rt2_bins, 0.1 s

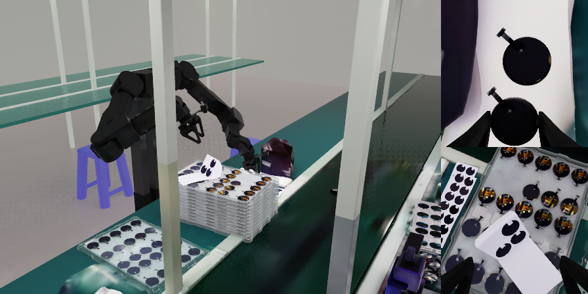R 441 -233 337, 53 27 -80, 45 -89 0, 79. L 473 203 21, 41 11 -90, 25 -97 -1, 44. Camera 1376 -1470 861, -52 78 -34, 83 56 0

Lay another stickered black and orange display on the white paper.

0 128 129 128 128 128 128 53 128 128 128 128 128 128 160
